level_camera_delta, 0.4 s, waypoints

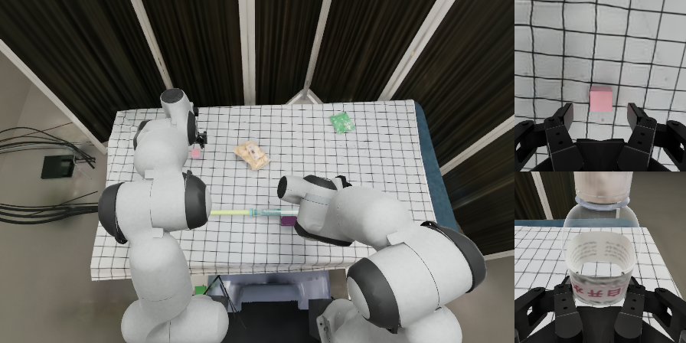R 357 1024 325, 86 51 2, 2 1 -100, 49. L -258 1085 580, 0 100 0, 100 0 5, 62. Camera 1166, 0 92 40, 100 0 0

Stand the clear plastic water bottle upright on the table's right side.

R501513500499500499461 L500500500500500500501
